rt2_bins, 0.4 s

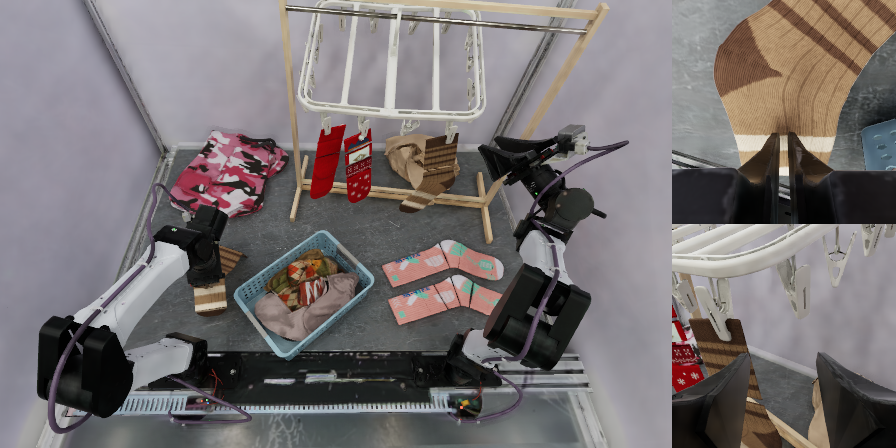R 364 -346 387, 77 53 35, 58 -82 -3, 47. L 191 292 93, 31 23 -92, 26 -95 -15, 5. Camera -193 1 891, 57 -2 -82, -1 -100 2

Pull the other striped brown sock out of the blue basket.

0 128 128 128 128 128 128 112 121 130 122 119 137 136 166
